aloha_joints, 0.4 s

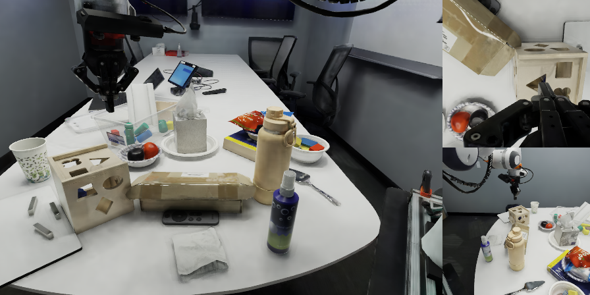R joints 9 34 15 -77 -6 114 39, 687 259 279, 3 7 -100, 27 96 8, 0. Camera 189 568 450, 50 -75 -44, -82 -57 3
[0.151, 0.592, 0.262, -1.342, -0.106, 1.984, 0.674, 0.00]

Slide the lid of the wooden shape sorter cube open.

[0.297, 0.881, 0.220, -1.029, -0.203, 1.992, 0.761, 0.00]
